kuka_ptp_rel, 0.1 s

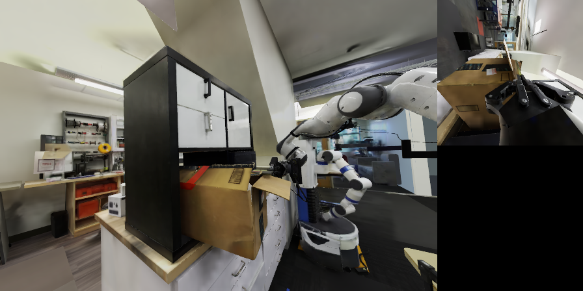R joints -43 44 4 -87 65 64 -46, 559 -139 270, 9 100 4, 0 -4 100, 7. Camera 380 524 370, 57 -82 5, -82 -57 -5

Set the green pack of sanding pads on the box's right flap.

PTP_REL {A1 0.00, A2 0.00, A3 0.00, A4 0.00, A5 -0.07, A6 0.00, A7 0.02}
GRIP(46.6)
